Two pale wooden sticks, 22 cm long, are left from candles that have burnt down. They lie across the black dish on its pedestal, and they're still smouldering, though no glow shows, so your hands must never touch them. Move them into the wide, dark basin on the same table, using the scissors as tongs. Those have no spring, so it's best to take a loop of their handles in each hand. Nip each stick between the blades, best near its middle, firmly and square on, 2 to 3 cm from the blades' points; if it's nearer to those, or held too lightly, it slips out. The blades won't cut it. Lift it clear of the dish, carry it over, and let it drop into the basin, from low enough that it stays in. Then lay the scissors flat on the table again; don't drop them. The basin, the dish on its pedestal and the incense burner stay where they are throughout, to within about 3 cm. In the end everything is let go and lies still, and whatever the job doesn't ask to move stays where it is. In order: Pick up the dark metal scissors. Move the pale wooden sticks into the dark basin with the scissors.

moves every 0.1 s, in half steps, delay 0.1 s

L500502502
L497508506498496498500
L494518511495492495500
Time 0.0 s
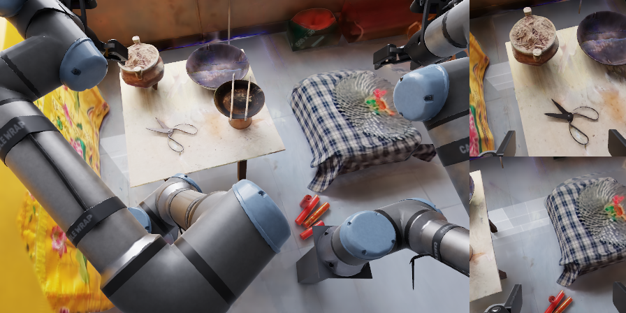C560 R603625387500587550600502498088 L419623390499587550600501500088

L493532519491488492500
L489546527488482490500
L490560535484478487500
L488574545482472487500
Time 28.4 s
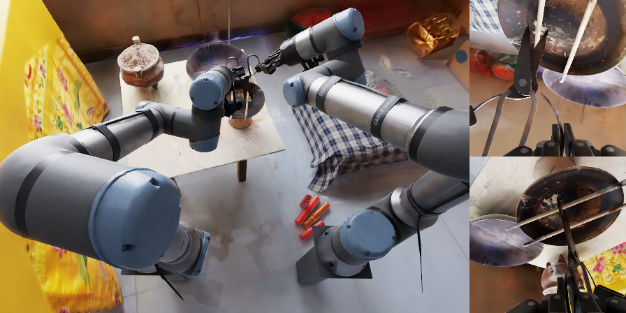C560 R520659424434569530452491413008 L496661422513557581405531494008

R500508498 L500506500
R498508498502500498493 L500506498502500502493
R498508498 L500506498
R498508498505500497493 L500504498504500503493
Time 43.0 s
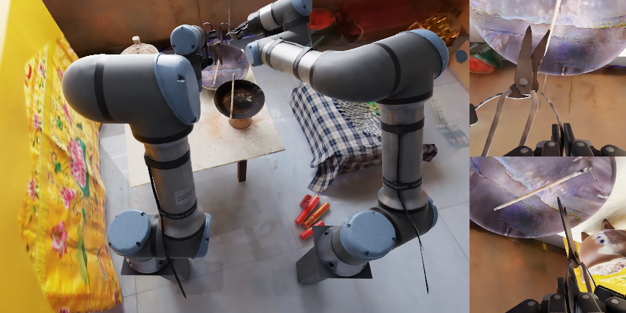C560 R495671481425559530454485413008 L471670479506558581402518494008

R509472463 L509470463
R508474467 L508474467
R508474465 L508474467
R508474465 L508474465
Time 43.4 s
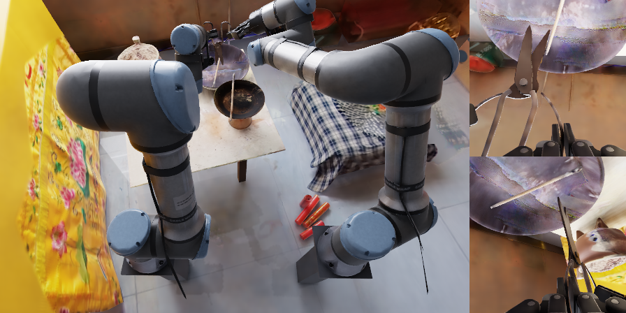C560 R496667476425559530454486412008 L472666474505557582402518493008

R508474465 L508472465
R509472463 L509470463
R509472463 L509470463
R509472463498498500493 L509470463
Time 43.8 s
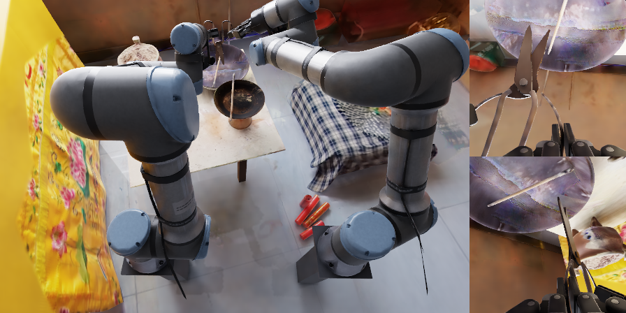C560 R497663473425559530454486412008 L473662471505557582402518493008

R509472463 L509470463500498500493
R508476467 L508474467
R508478465 L508476465
R509478463 L509478463
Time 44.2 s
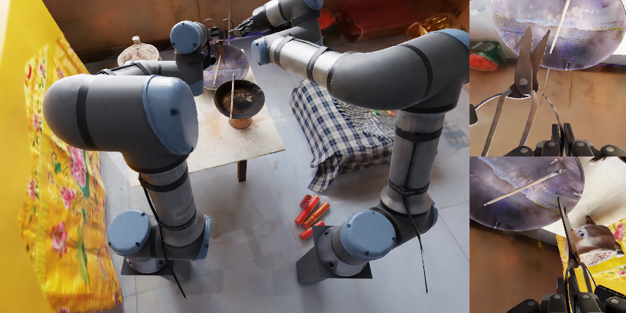C560 R498659468425559529455486412008 L474658466505557582402519493008

R509480459 L509478461
R510480457 L511478459
R510480457 L512478457498498500493
R510480457 L512480457
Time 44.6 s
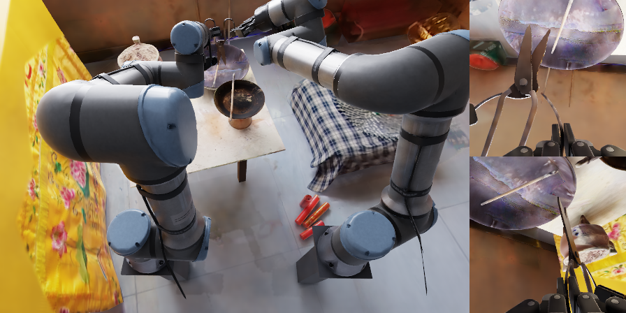C560 R500656464425559529455486412008 L476655462505557582402519493008

R510480457498498498493 L510480457
R509482461 L509482461
R509486459 L509486459
R510490457 L510490457
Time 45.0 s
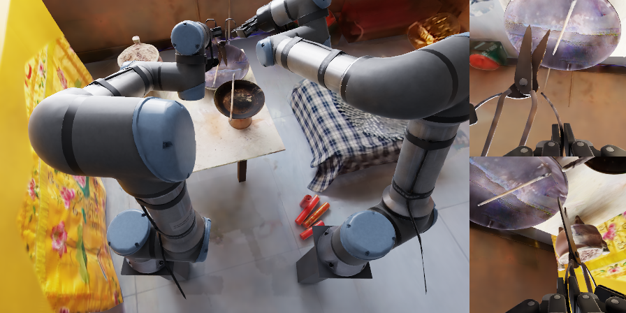C560 R501653459425559529455485412008 L477652457504557582402519492008

R510494455 L510492455
R510496453 L512494453
R511496451 L512494453500498500493
R511496451500498500493 L513494451
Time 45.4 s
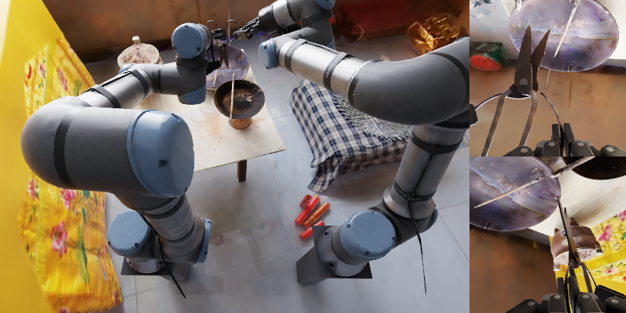C560 R502651454425560528455486412008 L478651452504557582402519492008

R511496451 L513494451
R510496455 L510496457
R510500455 L510498455
R510502455 L510502455
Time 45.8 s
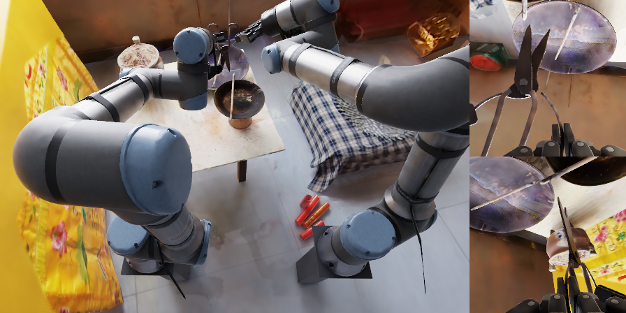C560 R504650449425559528456486411008 L480649446504557582402519491008

R510506453 L510504453498498502493
R511506451 L512506453
R511508451500498498493 L513506451
R511508451 L513506451
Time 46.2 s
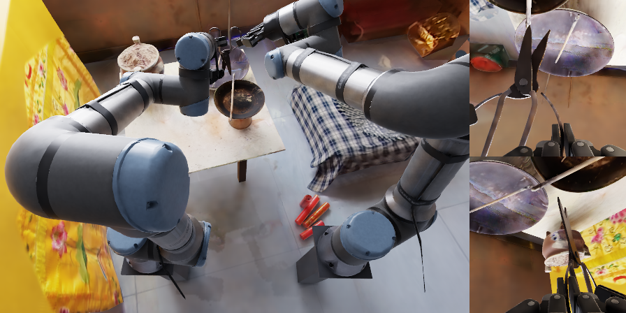C560 R505650444424559528456486411008 L481649441503557582402519491008

R511508451 L511506451
R510508455 L510506455500498500493
R510508457 L509506459
R509508461 L509506461
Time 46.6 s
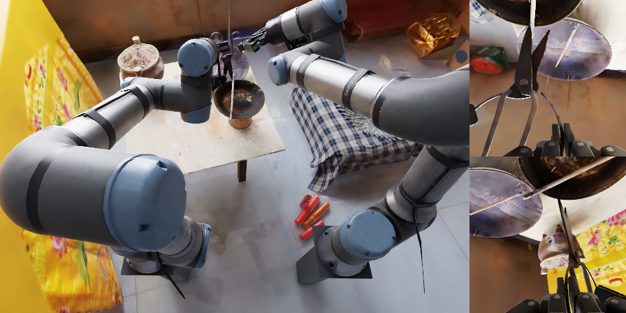C560 R506651438425560528457486411008 L483650435503558582402519490008

R509506463 L508506465
R508506467 L508506467
R508506469 L507506471
R507506471498498500493 L507506473
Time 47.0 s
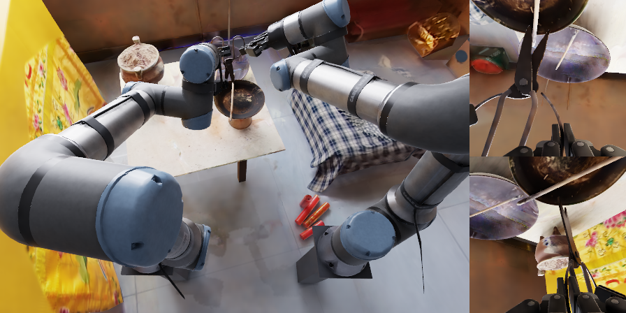C560 R507651434425560528457486411008 L484650431503557582402519490008

R505506474 L507506475
R504506476 L504506476
R504506478 L504504478
R504506480 L504504480
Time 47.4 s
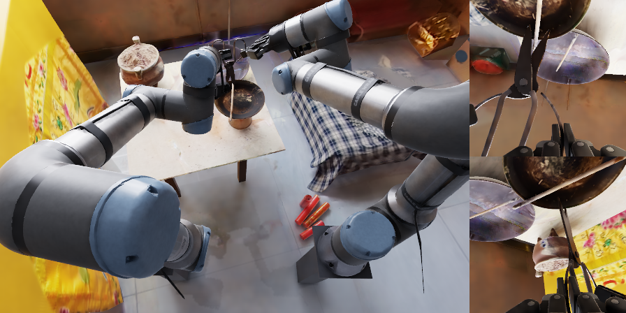C560 R508651431424560527457486411008 L484650428503557582402519490008

R503506482 L503504482
R503506482 L503506484
R503506484 L502506486
R502506486 L502506488
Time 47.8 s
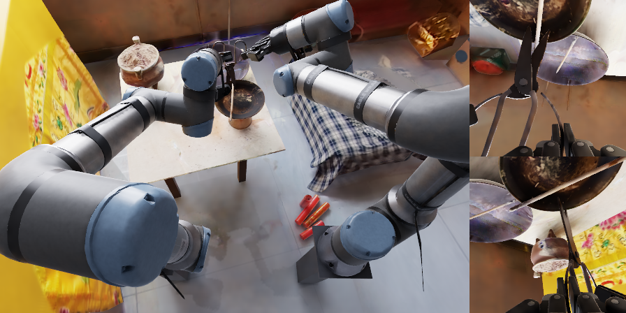C560 R509651430424560527457486411008 L485650427503557582402519490008

R502506486 L502504490
R502506488 L502504490
R502504488 L502504490
R502506488 L502504490
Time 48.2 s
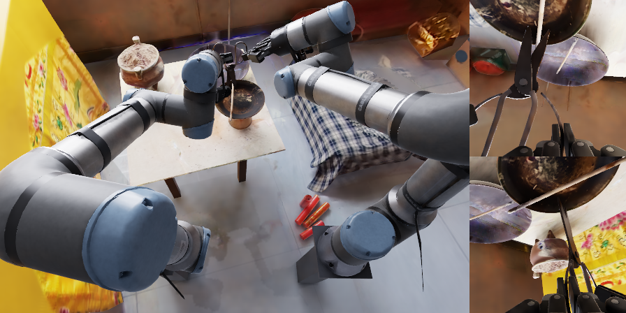C560 R509651428424560527457486411008 L485651425503557582402519490008

R502506488 L502504490500498500493
R500506490 L502504490
R500506490 L501504492
R500504490 L501504492
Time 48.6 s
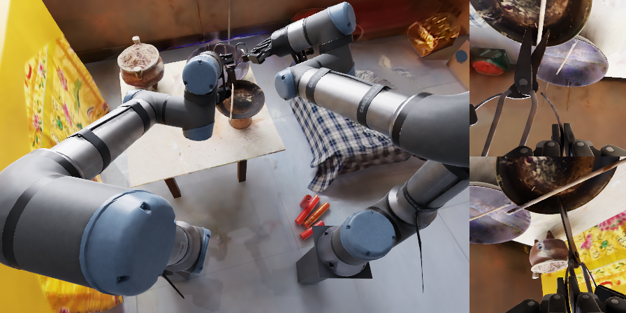C560 R509652427424560527457486411008 L486651424503557582402519490008

R502504490 L501504492
R502504488 L502504490
R502504490 L501504492
R499504492 L501504494
